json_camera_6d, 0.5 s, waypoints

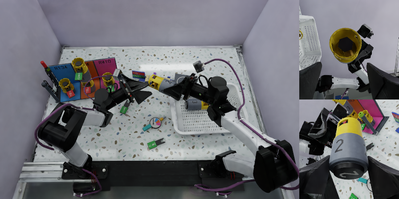R 85 -48 845, -85 -42 31, 43 -23 87, 62. L -13 -47 864, 86 -51 9, -15 -41 -90, 83. Camera 967, 0 -49 -87
{"right": {"position": [0.085, -0.048, 0.845], "rotation": [0.293, -0.877, -0.380, 0.431, -0.234, 0.872], "gripper": 0.062}, "left": {"position": [-0.013, -0.047, 0.864], "rotation": [-0.495, -0.758, 0.425, -0.146, -0.410, -0.900], "gripper": 0.083}}

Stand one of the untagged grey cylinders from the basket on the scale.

{"right": {"position": [0.087, -0.050, 0.848], "rotation": [0.210, -0.814, -0.541, 0.496, -0.388, 0.777], "gripper": 0.045}, "left": {"position": [0.017, -0.071, 0.865], "rotation": [-0.519, -0.753, 0.405, -0.138, -0.394, -0.909], "gripper": 0.085}}
